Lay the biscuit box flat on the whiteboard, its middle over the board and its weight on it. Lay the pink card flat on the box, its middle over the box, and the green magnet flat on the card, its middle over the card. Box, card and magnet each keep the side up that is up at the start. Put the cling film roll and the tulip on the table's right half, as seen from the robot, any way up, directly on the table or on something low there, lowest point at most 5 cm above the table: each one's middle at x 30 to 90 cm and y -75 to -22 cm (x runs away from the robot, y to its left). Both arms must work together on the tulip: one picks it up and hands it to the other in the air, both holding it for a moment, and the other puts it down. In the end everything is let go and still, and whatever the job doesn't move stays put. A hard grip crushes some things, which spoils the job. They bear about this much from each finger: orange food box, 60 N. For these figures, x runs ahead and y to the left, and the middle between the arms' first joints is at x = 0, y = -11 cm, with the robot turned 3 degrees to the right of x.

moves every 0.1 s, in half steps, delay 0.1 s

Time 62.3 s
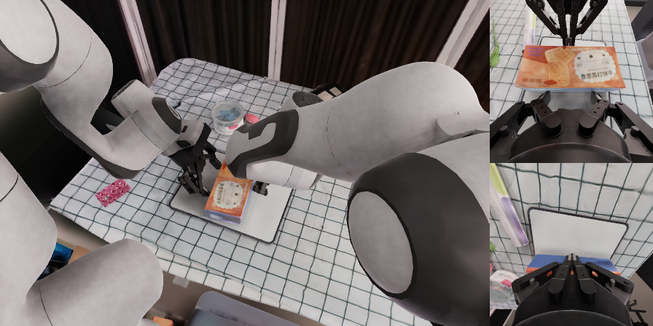C553 R509688369474596507478501403002e548553280 L481691376553584486473501404085e430545317

R430510505503498505499 L544526480490508499500
R430506505501498506499 L544522480490508499500
R430502505501498506499 L543518478490508499500
R429502503501496506499 L543518478490508499500
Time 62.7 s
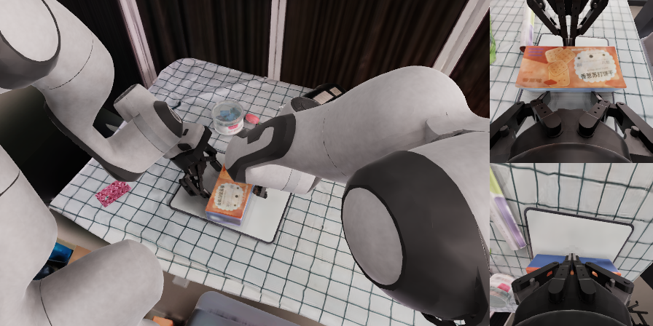C553 R509690370474596507477501403002e548555281 L481693376553584486473501404085e429547319

R438502503501496506499 L535516481493506500500
R445502503501496506499 L527516483493506500500
R463502501 L513512490496504500500
R480502498500496504499 L496510498497502499500
R496500498 L482508504498500501500
R513500494 L467506508501500502500
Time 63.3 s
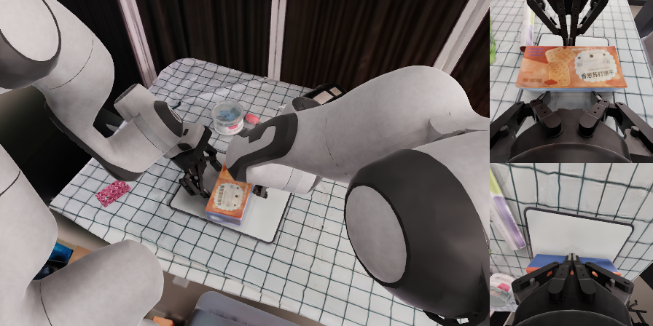C553 R509690370473596507478501403002e549555281 L481693377553584486473501404085e429547319

R533496492500498500499 L451492509
R548492487 L438478510
R554470481 L438452505
R553448475 L442430498495502503500
